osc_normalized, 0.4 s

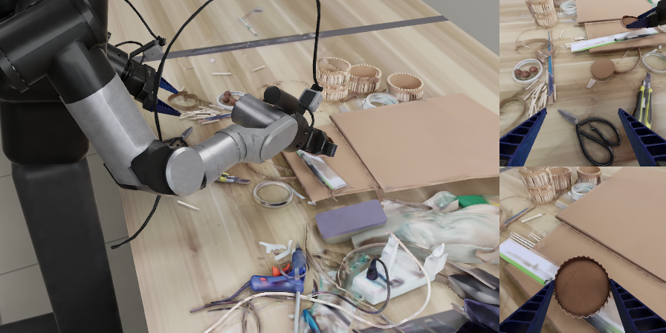R 528 -9 77, 66 49 -57, 60 -80 0, 76. L 245 214 122, 81 -14 -57, -17 -99 0, 103. Camera 6 -1067 891, 25 76 -60, 95 -32 0

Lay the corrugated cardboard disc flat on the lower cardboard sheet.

[0.249, 0.116, -0.018, 0.004, 0.001, -0.001, -0.26, 0.000, 0.000, 0.000, 0.000, 0.000, 0.000, -1.00]
